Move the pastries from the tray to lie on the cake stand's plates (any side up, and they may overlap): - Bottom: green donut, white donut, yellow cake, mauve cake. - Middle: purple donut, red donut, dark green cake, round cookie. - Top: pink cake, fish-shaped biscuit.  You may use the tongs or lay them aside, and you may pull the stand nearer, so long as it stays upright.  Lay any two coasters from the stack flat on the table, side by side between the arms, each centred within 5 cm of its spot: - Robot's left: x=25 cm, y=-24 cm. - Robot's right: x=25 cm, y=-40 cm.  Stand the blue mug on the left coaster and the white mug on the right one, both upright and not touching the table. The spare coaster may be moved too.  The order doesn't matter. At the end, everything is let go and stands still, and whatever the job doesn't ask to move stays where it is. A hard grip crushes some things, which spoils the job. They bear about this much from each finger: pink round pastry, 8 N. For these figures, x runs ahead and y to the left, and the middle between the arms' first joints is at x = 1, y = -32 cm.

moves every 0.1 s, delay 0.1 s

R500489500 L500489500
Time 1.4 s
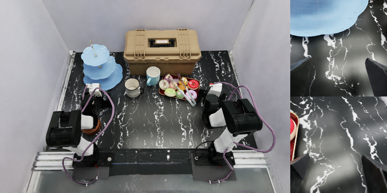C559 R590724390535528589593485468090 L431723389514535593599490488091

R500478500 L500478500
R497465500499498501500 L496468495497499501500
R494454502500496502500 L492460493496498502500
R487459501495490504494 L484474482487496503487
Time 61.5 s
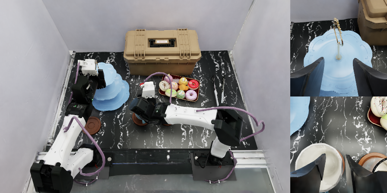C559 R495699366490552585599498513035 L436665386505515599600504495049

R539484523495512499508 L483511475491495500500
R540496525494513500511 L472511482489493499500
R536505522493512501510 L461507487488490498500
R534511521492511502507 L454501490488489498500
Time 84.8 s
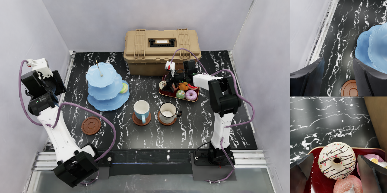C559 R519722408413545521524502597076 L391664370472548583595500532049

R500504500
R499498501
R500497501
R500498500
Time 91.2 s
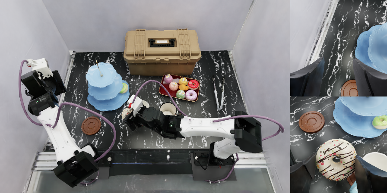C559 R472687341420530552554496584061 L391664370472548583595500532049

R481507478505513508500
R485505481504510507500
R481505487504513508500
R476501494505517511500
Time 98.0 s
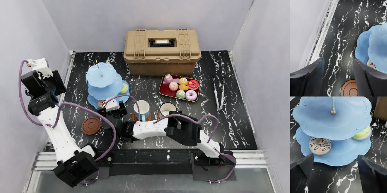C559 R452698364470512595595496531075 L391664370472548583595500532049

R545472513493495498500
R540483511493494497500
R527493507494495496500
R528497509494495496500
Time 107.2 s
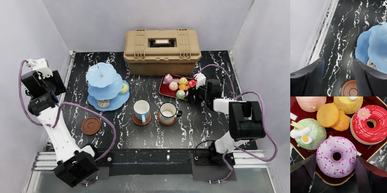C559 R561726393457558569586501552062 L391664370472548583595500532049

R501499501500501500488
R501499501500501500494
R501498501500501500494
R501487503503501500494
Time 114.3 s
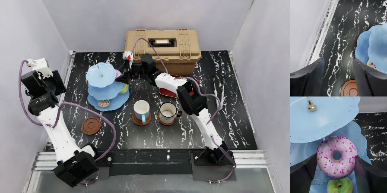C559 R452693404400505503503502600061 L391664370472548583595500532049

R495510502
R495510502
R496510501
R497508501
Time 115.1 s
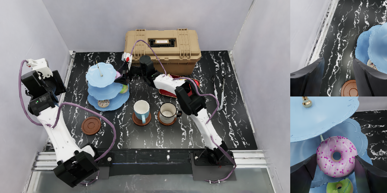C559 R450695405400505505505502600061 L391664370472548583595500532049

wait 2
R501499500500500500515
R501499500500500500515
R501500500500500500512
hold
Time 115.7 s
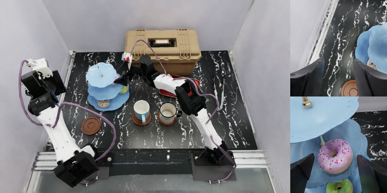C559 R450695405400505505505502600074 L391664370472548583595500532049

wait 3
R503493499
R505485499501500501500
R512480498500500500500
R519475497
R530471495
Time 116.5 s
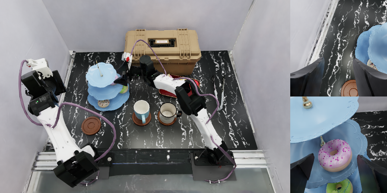C559 R450695405400505505505502600074 L391664370472548583595500532049

R541468495
R548471494500501499500
R550476494500502498500
R550488493500505497500
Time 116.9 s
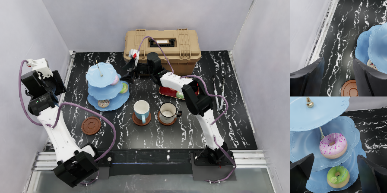C559 R462690406401506509509503600074 L391664370472548583595500532049

R548497494500507496500
R548505495501509494500
R535501497503507496500
R536501500503509496500
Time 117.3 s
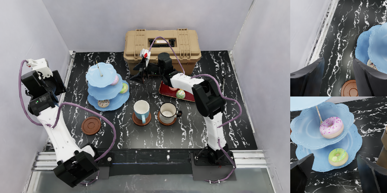C559 R476691405402511516516506598074 L391664370472548583595500532049

R539501501503510495500
R546505501503512494500
R538500502504510495500
R539501503503511495500
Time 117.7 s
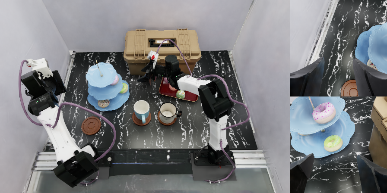C559 R485693405404514523525506597074 L391664370472548583595500532049

R540505501502511494500
R546511500500513493500
R539507500501511494500
R540507501500511494500
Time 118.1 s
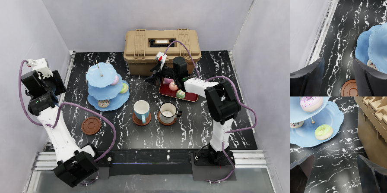C559 R496695407408518534535505593074 L391664370472548583595500532049

R541508500500511494500
R547513499499512493500
R539510499499510494500
R539510499499510494500
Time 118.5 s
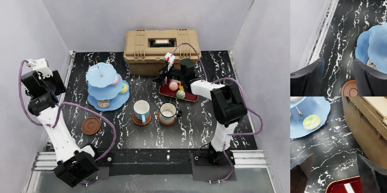C559 R510698409414523546548504588074 L391664370472548583595500532049

R539511497498510493500
R546514496497512493500
R539511496498509494500
R540511497498510494505
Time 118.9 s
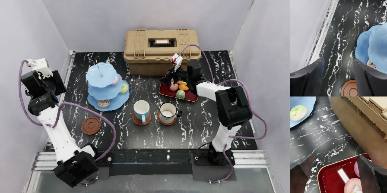C559 R519701410420527553556504583074 L391664370472548583595500532049

R540513497498510494505
R545516495496511493500
R538512495497509494500
R538512496497509494500
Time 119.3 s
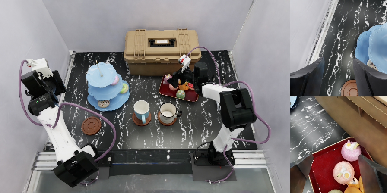C559 R533705411429532563567504574078 L391664370472548583595500532049

R539513495497510494500
R545516494495511493500
R538514494496509494500
R537512494496509494500
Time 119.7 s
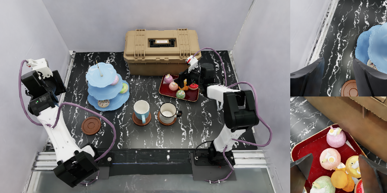C559 R544708413438536569575503566078 L391664370472548583595500532049

R532512493496508495500
R533513492496508495500
R531512492496507496500
R527510492496506496500
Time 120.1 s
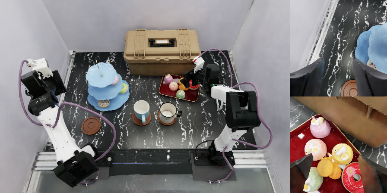C559 R554710413446540574581503558078 L391664370472548583595500532049

R516507492497503496500
R512506491498502496500
R511506491498501497500
R513506492498502497500
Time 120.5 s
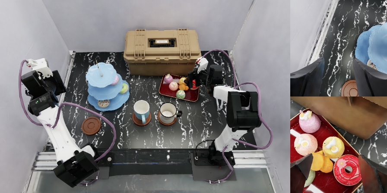C559 R559712414450542576584503554078 L391664370472548583595500532049

R514506492498502497500
R512507491497502497500
R511507491497502497500
R510507491497501497500
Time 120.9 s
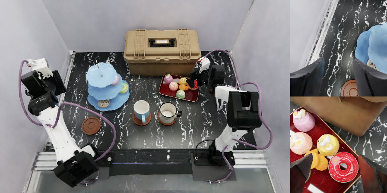C559 R562712414453543577586503551078 L391664370472548583595500532049

R508506491498501497500
R506506491498500498500
R504505491
R503505491
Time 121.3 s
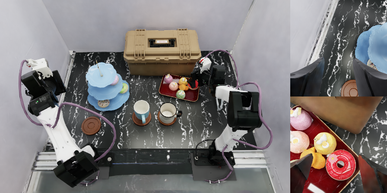C559 R564713414454544577587502550078 L391664370472548583595500532049

R502505491
R502505491498499498500
R501504492
R501500495
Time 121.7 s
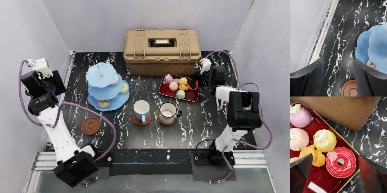C559 R565714413455545577587503550078 L391664370472548583595500532049

R501498498
hold
hold
hold
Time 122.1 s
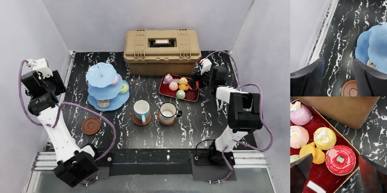C559 R565714412455546577587501550078 L391664370472548583595500532049

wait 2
R500509501
R501517502
R502517503
R502520504
R501520505
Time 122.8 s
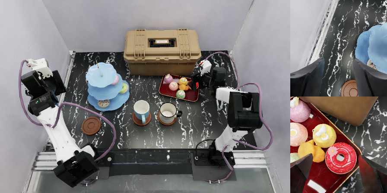C559 R566717411455547576587502550078 L391664370472548583595500532049

R499519505
R499517505
R499512505
R499510505
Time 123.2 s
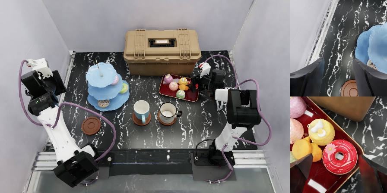C559 R566722411455547576587502550078 L391664370472548583595500532049

R499511504
R499513504
R499515503
R499512503
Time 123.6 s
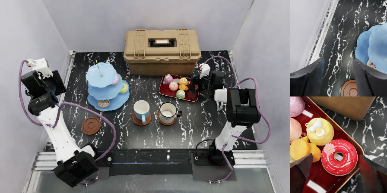C559 R566723412455547576587502550078 L391664370472548583595500532049

R499508503
R498505503
R498505503
R498505503
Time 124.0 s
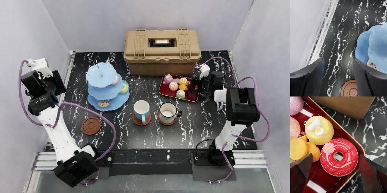C559 R566725412455547576587502550078 L391664370472548583595500532049

R499506503
R499505502
R498503501
R499502500
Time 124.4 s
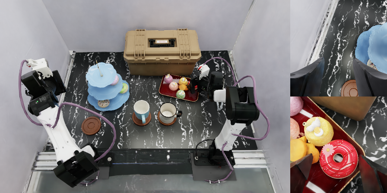C559 R566725412455545577586501550078 L391664370472548583595500532049

R500502500
R500502500
hold
hold
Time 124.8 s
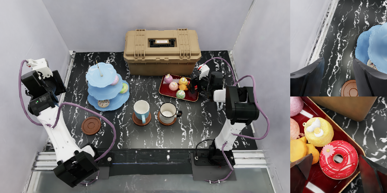C559 R566725413454545577586501551078 L391664370472548583595500532049

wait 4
R501501499499501500494
R500501499499501500494
R501501499499501500488
R501500500500501500488
R501499500500501500488
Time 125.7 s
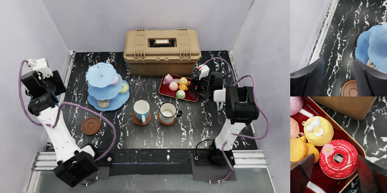C559 R566726412454546576586502550072 L391664370472548583595500532049

R500499500500501500488
R500499500500500500488
R500499500501500500488
R500499500501500500494
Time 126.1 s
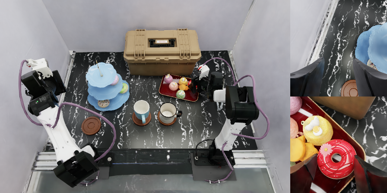C559 R566726412455546577587502550059 L391664370472548583595500532049

R500498500501500500494
R500487502503500500494
R500475503506500500504
R500465503506500500500
R500455503506500500500
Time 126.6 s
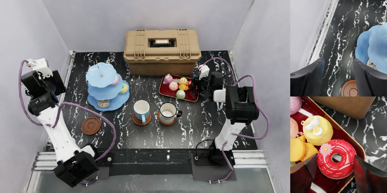C559 R566726412455546577587501550059 L391664370472548583595500532049

R500460504505500500500
R500469505504500500500
R499480506
R500486504
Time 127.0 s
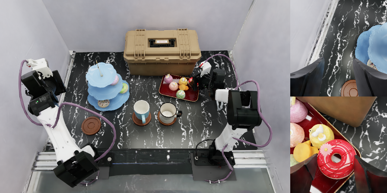C559 R566718412455544578587500550059 L391664370472548583595500532049

R500485505503500500500
R500483506504500500500
R500483506504500500500
R500485505504500500500
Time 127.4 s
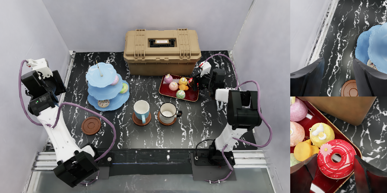C559 R566718412455545577587501550059 L391664370472548583595500532049

R500490504
R500497501
hold
R500502500
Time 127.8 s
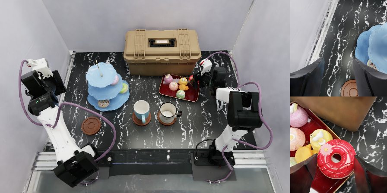C559 R566714413455542579587499550059 L391664370472548583595500532049

R500502500
R499502500
R500502500
R500502500
R500502500
R500502500
R500502500
R493492493501501500500
R485482486501501501500
R475467475502502502500
R466456465503503503500
R462453460502504503500
R463458458500505503500
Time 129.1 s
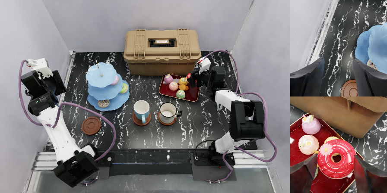C559 R558701408455536582587496550059 L391664370472548583595500532049

R466466459498507503500
R467474459496508503500
R469487464494509502500
R471495470494510501500
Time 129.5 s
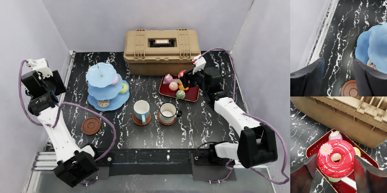C559 R544684396454528584587496549059 L391664370472548583595500532049

R473498477495511500500
R485500487497511500500
R484497490499511500500
R480496491501511501500
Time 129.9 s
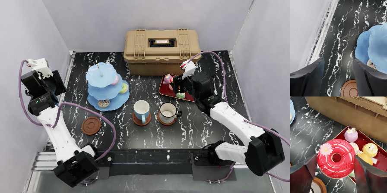C559 R532683388456532584588498547059 L391664370472548583595500532049

R470495489502511501500
R475496492502508501500
R477500495502510501500
R477501497503511502500
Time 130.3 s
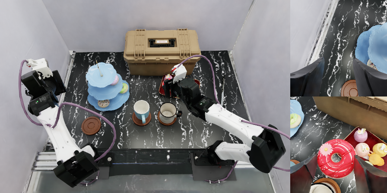C559 R522682382459531586590497544059 L391664370472548583595500532049

R467500495504511502500
R471497496504508503500
R473495497504510504500
R474494497505511504500
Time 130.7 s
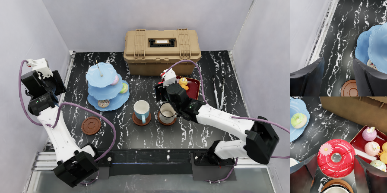C559 R512684378463531587591495541059 L391664370472548583595500532049

R465494494505511504500
R470497494504508503500
R473499494504509503500
R474498495504511503500
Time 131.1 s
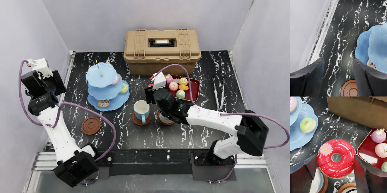C559 R501684375466528590593495537059 L391664370472548583595500532049

R465497493504511503500
R471499493503508503500
R473502492503508502500
R475502493503510502500
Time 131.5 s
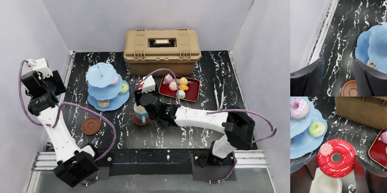C559 R490684372469525592594496533059 L391664370472548583595500532049

R465501491504510502500
R472503490503508501500
R474507489503508499500
R476507491503509499500
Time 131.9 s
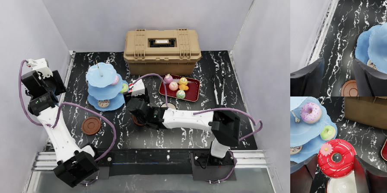C559 R480683369472522593596498529059 L391664370472548583595500532049

R468506489503510499500
R476509489502507498500
R477512488501508496500
R478512489502509496500
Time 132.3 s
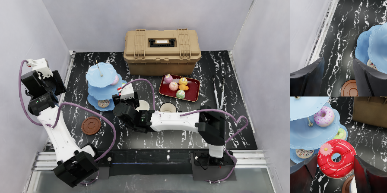C559 R468683365476519595597500525059 L391664370472548583595500532049

R469509488503509497500
R478513488502507495500
R478516490502506494500
R476514495503506494500
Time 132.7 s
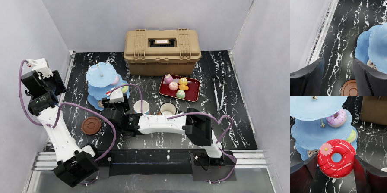C559 R457684362479517596598501521059 L391664370472548583595500532049

R467510496505506496500
R477513495504505495500
R477514499505502493500
R475511507506500493500
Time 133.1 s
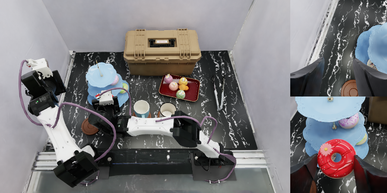C559 R446685361481513597598503519059 L391664370472548583595500532049

R466504515508498496500
R466507523508497497500
R469511528507496496500
R481510525505497495500
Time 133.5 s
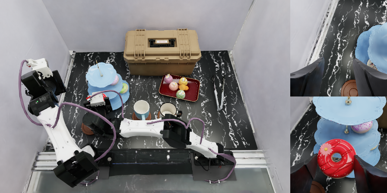C559 R435686364478507597598502522059 L391664370472548583595500532049

R488510528503498495500
R493510526502498495500
R491510524501498497500
R492517521501498496500
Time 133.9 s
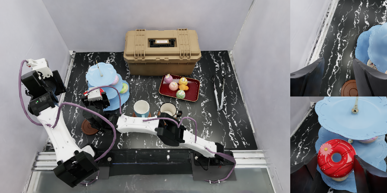C559 R432687372478504597597502522059 L391664370472548583595500532049

R494522517500498495500
R495524513500498494500
R495520509500498495500
R495517507500499496500
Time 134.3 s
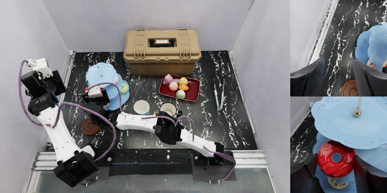C559 R431690377477504597597501523059 L391664370472548583595500532049

R496516507500499496500
R497517508500499496500
R498519509500499496500
R499518508500500496500
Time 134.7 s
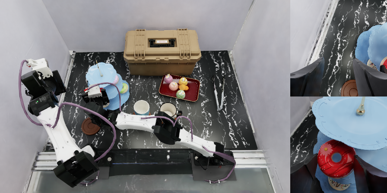C559 R430691378477504597597501523059 L391664370472548583595500532049

R499515506500500496500
R499513504500499496500
R499510502500499496500
R499510502500499496500
